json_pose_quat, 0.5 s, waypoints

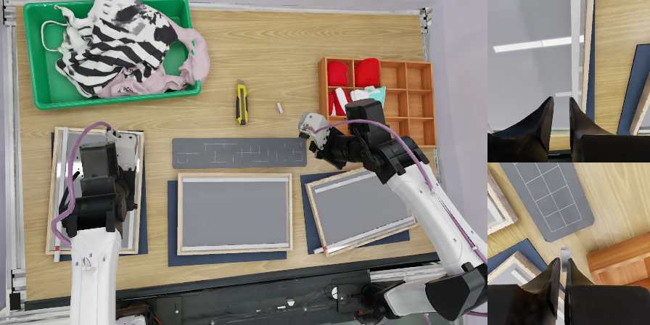R 383 -138 71, 14 38 -91, 92 -39 -2, 8. L 288 329 71, 24 -1 -97, -6 -100 0, 16. Camera 304 199 864, 7 -18 -98, -2 -98 18
{"right": {"position": [0.383, -0.138, 0.071], "rotation": [0.123, -0.816, -0.539, -0.169], "gripper": 0.008}, "left": {"position": [0.288, 0.329, 0.071], "rotation": [0.004, 0.992, -0.028, 0.121], "gripper": 0.016}}

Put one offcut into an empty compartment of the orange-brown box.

{"right": {"position": [0.419, -0.230, 0.094], "rotation": [0.046, -0.954, -0.176, -0.238], "gripper": 0.000}, "left": {"position": [0.322, 0.443, 0.081], "rotation": [-0.005, 0.999, -0.031, 0.017], "gripper": 0.027}}
